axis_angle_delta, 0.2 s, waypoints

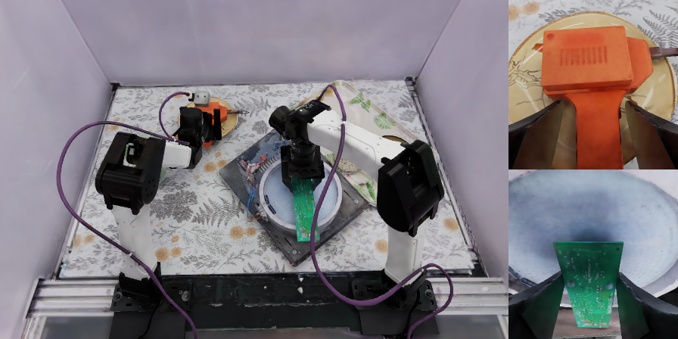R 267 -89 100, 4 -8 -100, 0 -100 8, 54. L 530 199 49, 92 -8 -38, -9 -100 -1, 66. Camera -127 25 847, 51 2 -86, 0 -100 -2

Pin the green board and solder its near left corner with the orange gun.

right position: -0.1 0.0 -0.2; rotation: 0.29 0.21 -0.93 0.2; gripper: 4.0
left position: 0.5 -0.2 2.6; rotation: -0.22 -0.98 0.00 0.3; gripper: 2.6
